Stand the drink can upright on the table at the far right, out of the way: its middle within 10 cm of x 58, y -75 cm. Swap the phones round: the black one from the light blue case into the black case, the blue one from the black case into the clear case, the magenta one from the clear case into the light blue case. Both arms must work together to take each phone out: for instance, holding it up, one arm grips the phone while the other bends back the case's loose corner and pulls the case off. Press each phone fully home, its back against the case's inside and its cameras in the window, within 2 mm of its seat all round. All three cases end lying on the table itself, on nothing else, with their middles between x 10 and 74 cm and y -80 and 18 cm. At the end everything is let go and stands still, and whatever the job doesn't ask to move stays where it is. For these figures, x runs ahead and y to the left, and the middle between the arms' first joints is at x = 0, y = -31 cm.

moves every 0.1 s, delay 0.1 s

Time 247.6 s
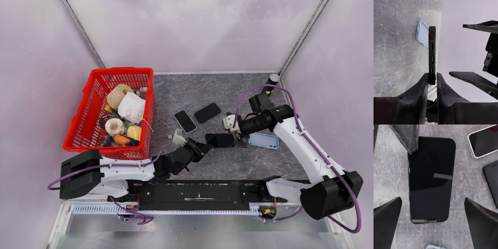C561 R540667328424565499484483597083 L524672320564528572532406509008

R495499500501499503500
R496499500501499503500
R496500500
R497500500
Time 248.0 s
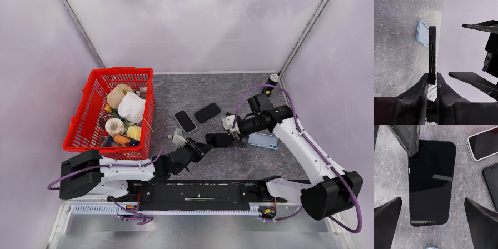C561 R539667328424565499484483597083 L524672320564528572532406509008

R497500500
hold
hold
hold
